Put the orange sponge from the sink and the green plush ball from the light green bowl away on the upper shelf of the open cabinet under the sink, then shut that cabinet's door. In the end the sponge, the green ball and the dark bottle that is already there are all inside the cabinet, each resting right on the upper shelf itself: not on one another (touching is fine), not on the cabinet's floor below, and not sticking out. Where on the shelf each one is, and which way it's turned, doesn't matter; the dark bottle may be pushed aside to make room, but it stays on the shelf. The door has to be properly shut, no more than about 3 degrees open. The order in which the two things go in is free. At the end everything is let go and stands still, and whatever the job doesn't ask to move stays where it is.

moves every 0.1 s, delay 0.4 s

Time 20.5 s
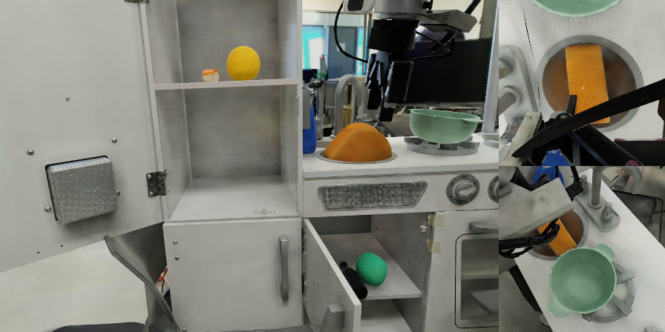C514 R560522406496598519492519402081e616424291

R507497513500494494500
R506497510500495494500
R506497507500496495500
R506497505500497495500
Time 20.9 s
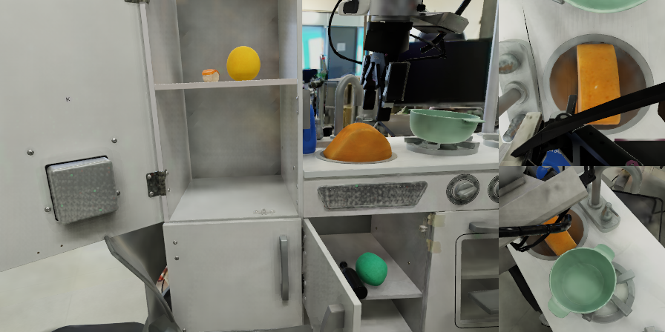C514 R560522410497598518498518402081e615427294

R506497503500497495500
R507496503500498495500
R507496503501498495500
R505497503501498497500
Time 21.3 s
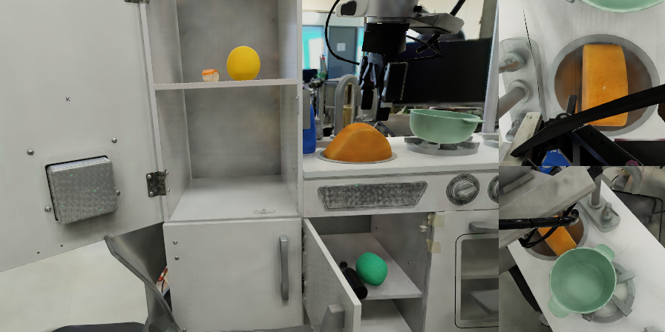C514 R560522411497598518501518402081e614429295

R503498501
R502499500
hold
hold
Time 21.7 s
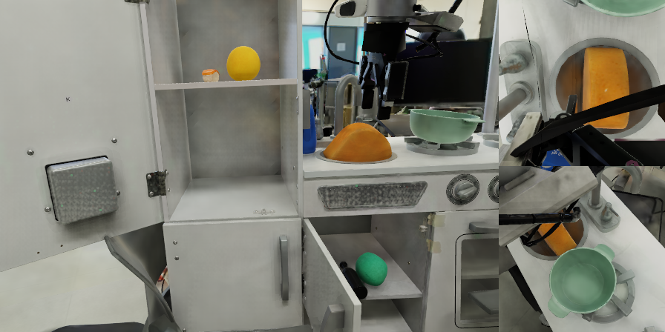C514 R561521412500598518502518402081e614430296

hold
hold
R500509501499501500500
R499518503498502500500
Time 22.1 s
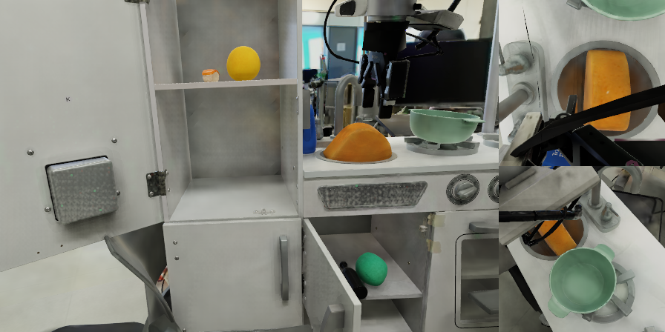C514 R562521412501598518504518402081e613430296

R499527505497502500500
R497533507498502500500
R497533508
R497531509
R496520509
R496510508502502502500
R495503508502502502460
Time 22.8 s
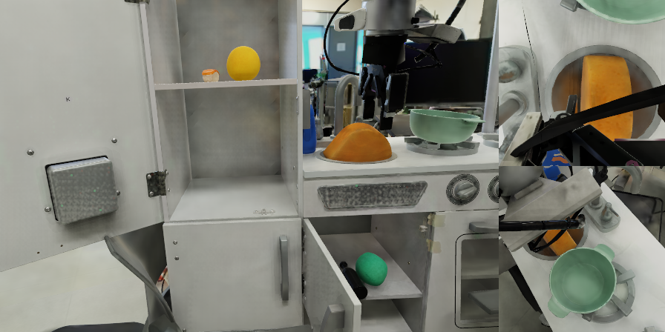C514 R563528413502599516504516401081e613433298

R496499507502502502460
R496499506502502502460
R496500505502502502460
R496501504502502502460
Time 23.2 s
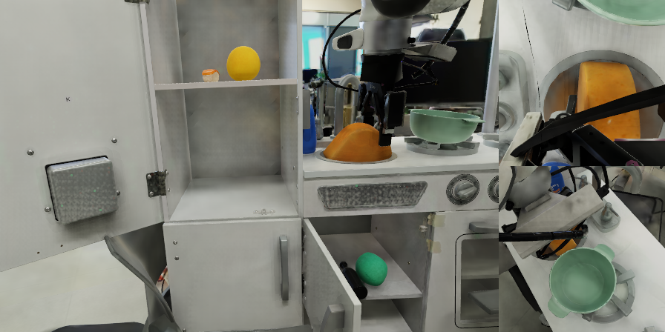C514 R563535413503599514504514401079e612437301

R497502502501501501460
R498502501501501501460
R499502501500500501463
R499501500500500500463
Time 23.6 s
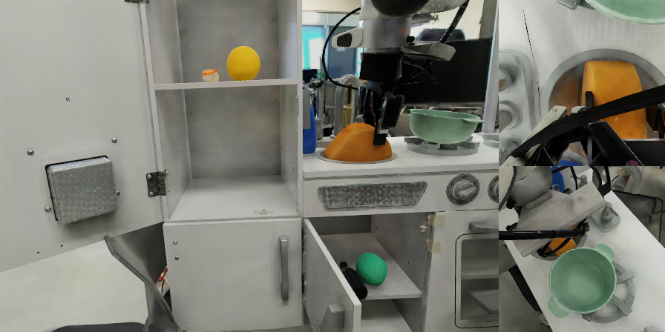C514 R562534414502599515503515401046e612437301

R500501500500500500463
hold
hold
hold
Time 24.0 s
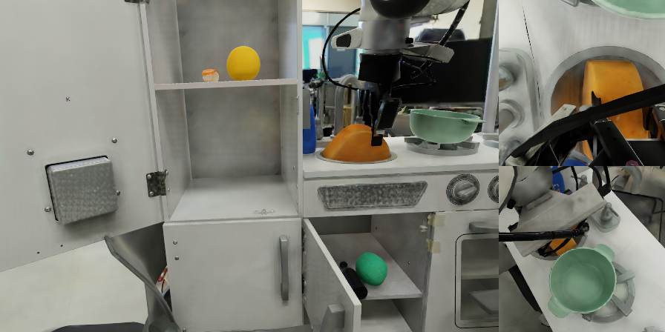C514 R562534415501599516502516401038e612437301

hold
R500487499
R500474499
R498454495
R497436488
R496430479
R495431473497499500490
R498451475496499499490
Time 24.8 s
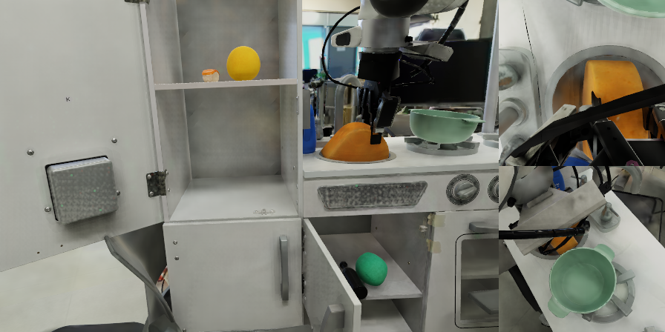C514 R561532416501599517502517401038e611437300

R501473478496498499490
R504490481495498500490
R504499483495498500490
R504500483495498500490
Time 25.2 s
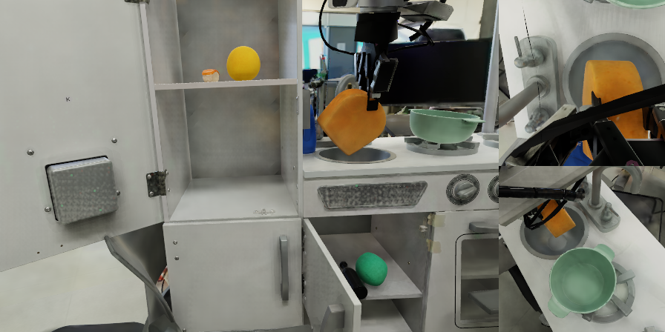C514 R559515416501598520500520402038e610431297

R504499484495498500490
R504497487497498500490
R503495490
R502495493
